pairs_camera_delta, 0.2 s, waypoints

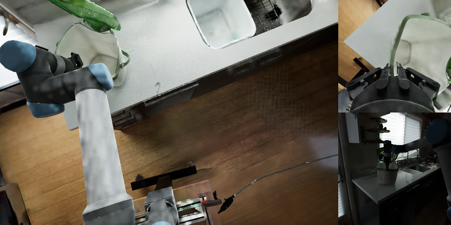R -352 -157 721, 7 -7 100, 32 -95 -8, 16. Camera 919, 0 -13 -99

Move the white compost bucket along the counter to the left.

position x=-7 y=+4 z=-5 rotation rx=+0.4 ry=+0.0 rz=+0.6 grip=-16
